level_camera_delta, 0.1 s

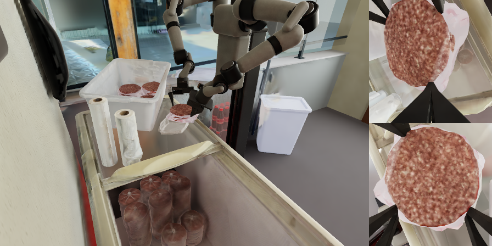R -6 444 905, 2 86 -51, -100 1 -1, 90. L 31 428 800, -41 88 24, 90 43 -2, 0. Base. Camera 538, 0 51 86, 100 0 0

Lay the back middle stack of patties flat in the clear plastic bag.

R501495493497499499499 L496497508502501502500 B500500500
